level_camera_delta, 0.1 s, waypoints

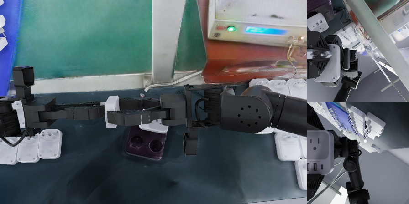R -102 563 172, -100 0 -3, 2 -82 -57, 82. L -122 580 180, 100 0 3, 2 -81 -59, 16. Camera 757, 0 95 32, 100 0 0

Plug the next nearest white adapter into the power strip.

R500499499500500500459 L500500500500500500523
